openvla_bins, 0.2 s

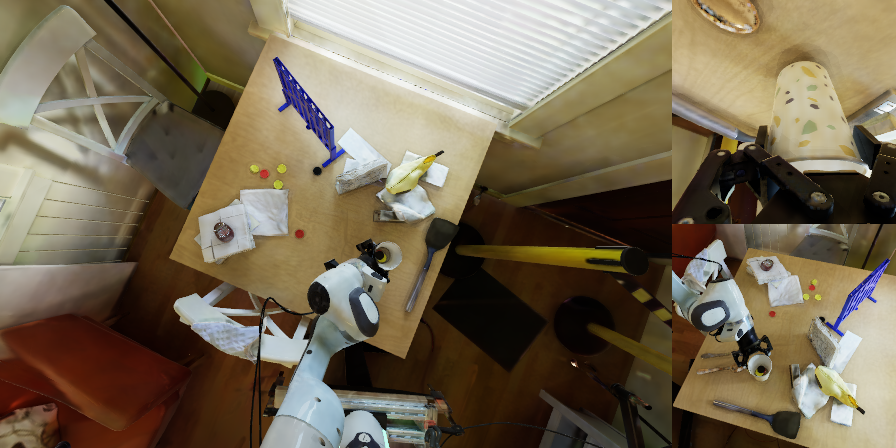R 152 106 867, 56 -16 81, -40 -91 9, 80. Camera 962, 0 -6 -100

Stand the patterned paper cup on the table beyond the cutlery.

128 128 134 129 128 128 231
